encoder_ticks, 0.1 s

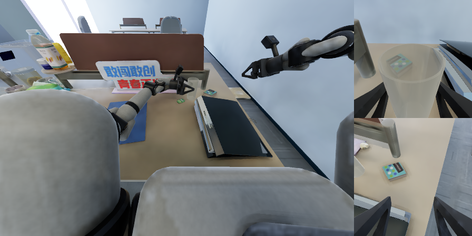R joints -46 91 -25 -123 96 39 2, 547 -281 190, 74 27 -61, 34 -94 0, 54. L joints -38 22 -26 -77 33 6 -68, 616 -27 83, 4 -99 -14, -100 -4 0, 60. Torso joints 409. Base. Camera 64 62 383, 69 0 -72, 0 -100 0
1525,3078,1769,651,3136,2497,2067,54,1619,2295,1753,1168,2424,2120,1273,60,409,0,0,2048

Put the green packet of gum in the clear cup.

1523,3066,1771,654,3119,2518,2063,55,1619,2301,1754,1157,2430,2127,1273,52,409,0,0,2048
